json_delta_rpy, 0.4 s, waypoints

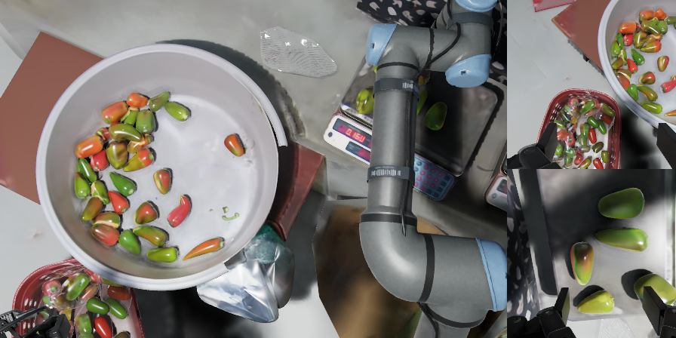R 620 -680 281, 0 0 -100, -56 83 0, 68. L 380 266 479, 49 1 -87, -1 -100 -1, 88. Camera 245 -100 1609, 21 -8 -97, -37 -93 0

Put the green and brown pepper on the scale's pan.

{"done": true}
